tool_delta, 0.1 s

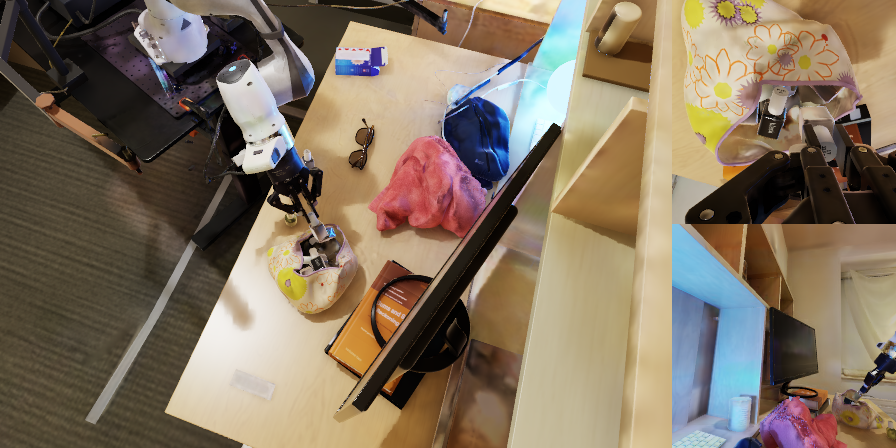R -66 988 526, 37 82 -43, 81 -6 58, 17. Camera 1138, -1 89 45, 100 1 0

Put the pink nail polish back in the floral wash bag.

R487493512499496497490
